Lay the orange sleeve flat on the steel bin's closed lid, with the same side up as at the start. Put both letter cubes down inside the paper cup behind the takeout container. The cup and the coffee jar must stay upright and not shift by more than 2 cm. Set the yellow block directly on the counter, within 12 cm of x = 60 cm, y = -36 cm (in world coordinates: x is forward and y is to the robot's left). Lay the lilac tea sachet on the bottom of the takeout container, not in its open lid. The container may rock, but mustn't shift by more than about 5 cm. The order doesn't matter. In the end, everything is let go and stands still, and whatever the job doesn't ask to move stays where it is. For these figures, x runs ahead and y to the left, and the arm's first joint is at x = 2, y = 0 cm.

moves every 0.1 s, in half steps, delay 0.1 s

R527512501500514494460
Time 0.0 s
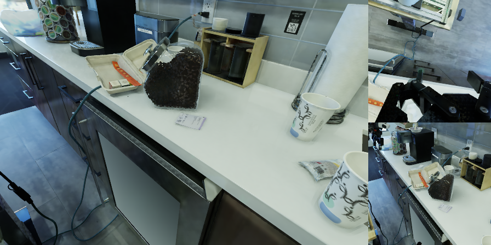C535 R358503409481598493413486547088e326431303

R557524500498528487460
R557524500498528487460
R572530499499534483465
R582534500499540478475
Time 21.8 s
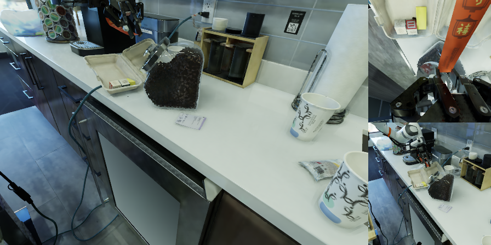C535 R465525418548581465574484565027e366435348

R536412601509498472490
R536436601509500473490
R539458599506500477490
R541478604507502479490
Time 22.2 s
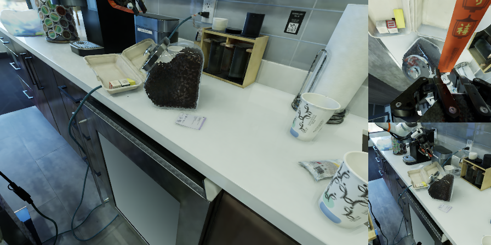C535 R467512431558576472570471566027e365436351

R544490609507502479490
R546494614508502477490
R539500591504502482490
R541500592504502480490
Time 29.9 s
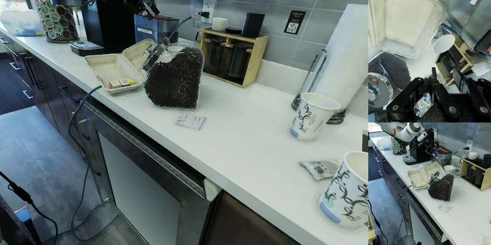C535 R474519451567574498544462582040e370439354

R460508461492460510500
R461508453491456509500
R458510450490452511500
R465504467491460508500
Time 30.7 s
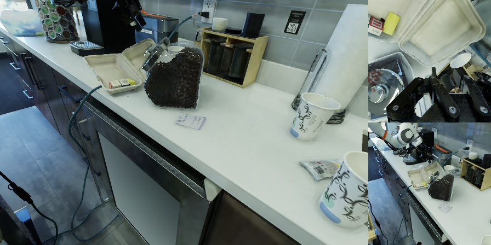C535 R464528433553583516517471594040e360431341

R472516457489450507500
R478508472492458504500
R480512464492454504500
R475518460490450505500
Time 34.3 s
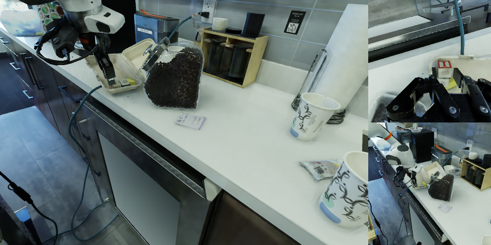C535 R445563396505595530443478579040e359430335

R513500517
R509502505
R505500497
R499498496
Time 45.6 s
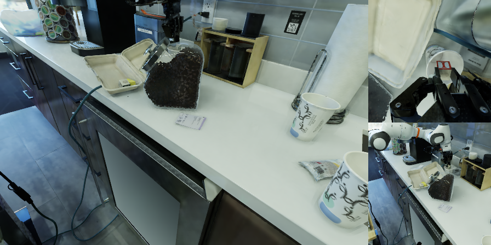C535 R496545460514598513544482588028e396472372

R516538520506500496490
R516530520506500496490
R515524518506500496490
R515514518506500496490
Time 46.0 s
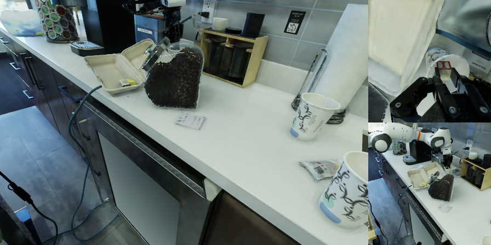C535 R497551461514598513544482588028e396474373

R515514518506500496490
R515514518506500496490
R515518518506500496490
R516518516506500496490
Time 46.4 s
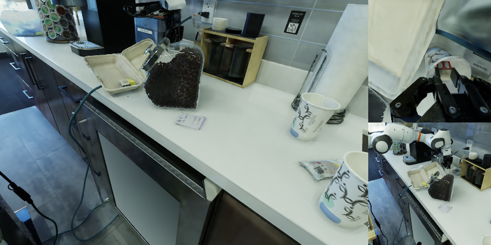C535 R497553461514598513544482588028e397476373

R516512516506500496490
R514506515506500496490
R515502513506500496490
R513500513506500496490
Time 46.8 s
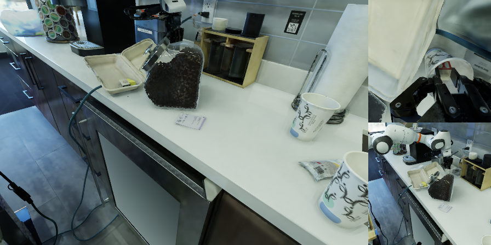C535 R497554461514598513544482588028e397477374

R513500513506500496490
R509502509
R508504507503500499514
R506502502503500499505
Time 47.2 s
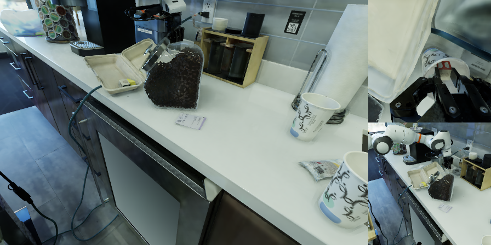C535 R498554463516598515543479588028e397477374

R504500499502500501505
hold
hold
hold
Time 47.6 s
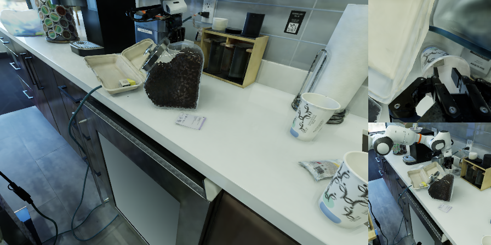C535 R499554463516597516544478587033e398478374

R496500501
R496502501
hold
hold
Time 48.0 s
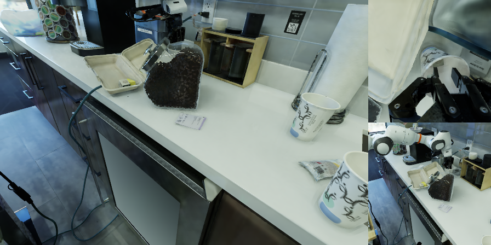C535 R499554463516597516544479587033e398477373

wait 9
R491456491
R482412484
R466390463497504501500
R449382443495506503500
R433416423491512503520
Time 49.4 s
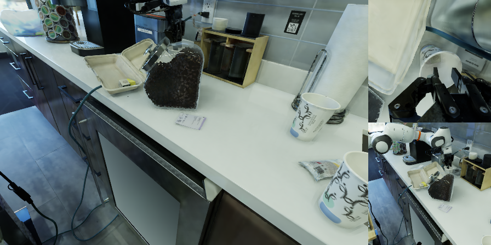C535 R498543462516597516543478587033e396472372

R422452404488518504521
R417480396487520506517
R414494391486522504508
R414498391487522502500
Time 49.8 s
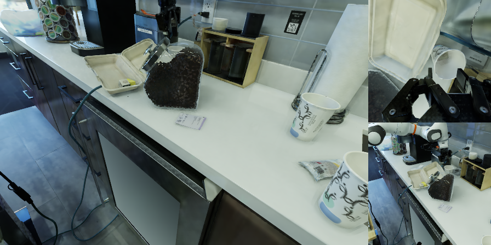C535 R489537452514598510550484585054e390459366

R415498394489522501500
R416500398489522501500
R416502398492524499500
R419506401492524497500
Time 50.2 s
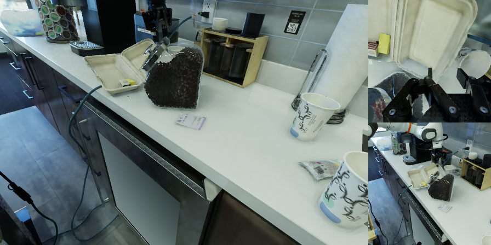C535 R480537440512599502558492581054e383449361

R418512403492522497500
R418516403492522497500
R419520408492522497500
R421524408492522497500
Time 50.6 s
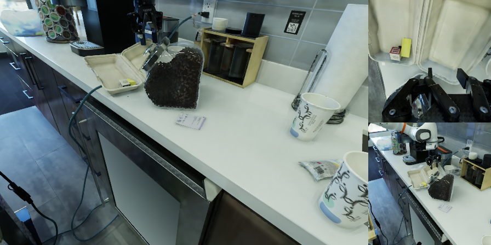C535 R470540428510599495565498576054e376442355

R422526411494522498500
R423528413495522496500
R425532414495522496500
R425534416495522496500
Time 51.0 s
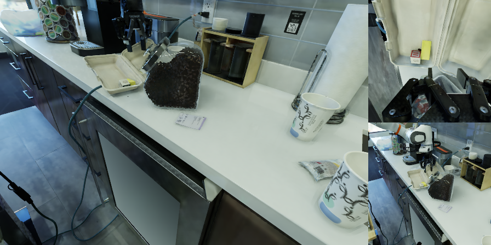C535 R460545417507599488572503569054e371438351

R431532422495520496500
R449538439497514495500
R466542455502510494500
R479542468504506495500
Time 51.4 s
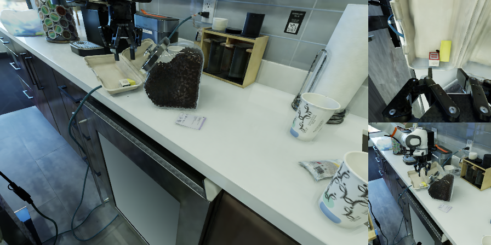C535 R453552409505598484576506564054e368436348

R485538474504504495500
R490530480504504495500
R494526485504504493500
R497524489504504493500
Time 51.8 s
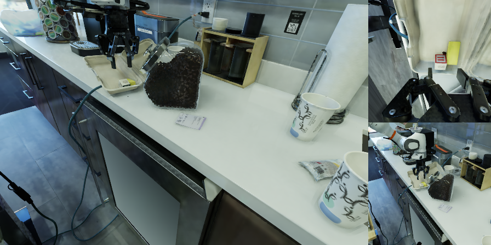C535 R451557406505599484577507564054e368435348

R501524490504504493500
R501524490504504495500
R503526491504504495500
R503522492504504495500
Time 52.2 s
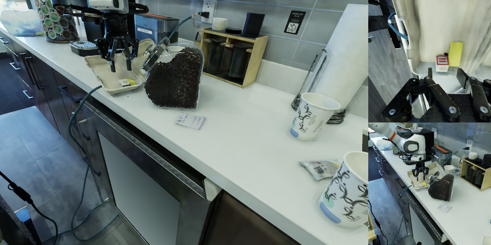C535 R451559406505599484577506564054e368436348

R504516493504504495500
R504510495504504495500
R504506495504504495500
R502506494504504495500
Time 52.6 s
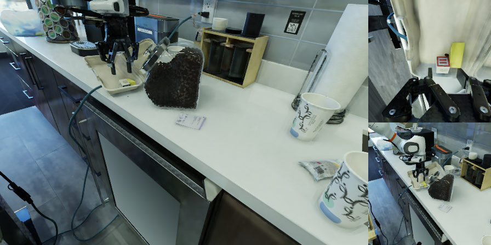C535 R451561405505599484577506564054e369436348

R502506494504504495500
R500504494502504494500
R499502496
R497498497
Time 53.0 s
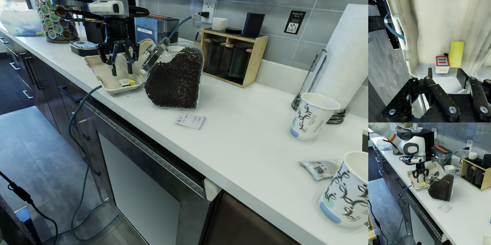C535 R452562405507599485578504562054e369436348

R496496499
R496494499
R496492499
R496492499
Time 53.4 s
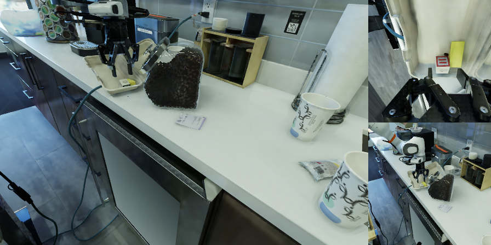C535 R452562405508599485578503562054e368436348

R496496499
hold
hold
hold
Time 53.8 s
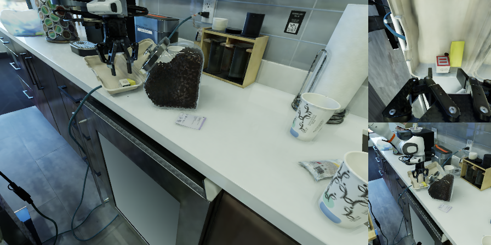C535 R451561405508599485578503562054e368435348

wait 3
R501508498501496503500
R501516498505494504500
R501522496505494504500
R503526499505496504500
R504526501505496504500
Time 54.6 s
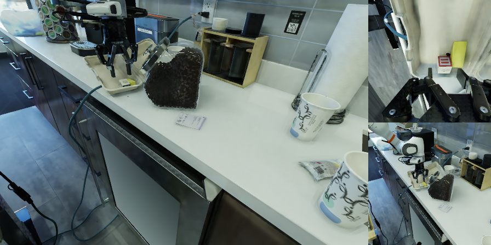C535 R451563404508599485578503563054e368435348

R506526502503496503500
R507530504503496503500
R509530503
R509526503
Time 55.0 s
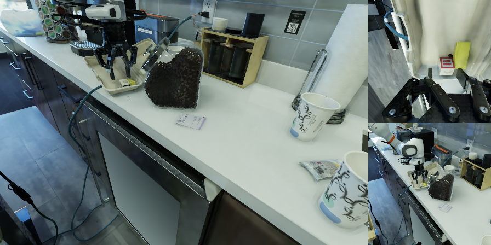C535 R451565403508599486577503563054e368436348

R509520503
R509516505
R511512506
R509512505
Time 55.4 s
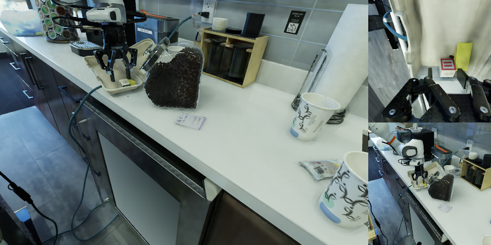C535 R451566403508599486577503564054e369436348

R509512505
R507510504
R504504508
R503500509
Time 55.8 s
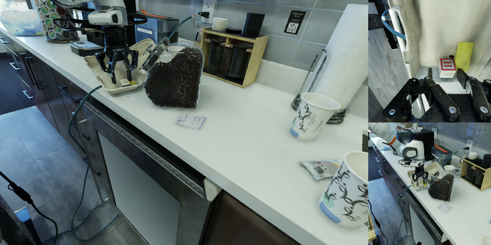C535 R452568403507599486576503564054e370437349

R501496509
R500496506
hold
hold
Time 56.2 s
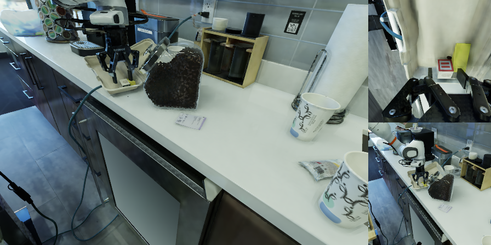C535 R452567404507599487576503565054e370437349

hold
hold
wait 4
R498500499500502500460
R498500499500502500460
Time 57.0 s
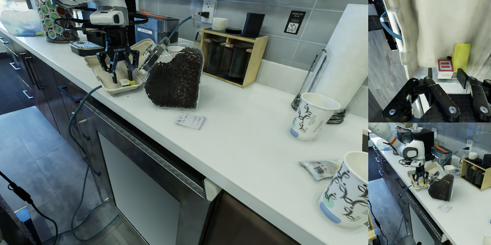C535 R452568404507599487576503564050e370437349

R498500499500502500460
R498500499500500500460
R498500499500500500468
R498500499500500500471
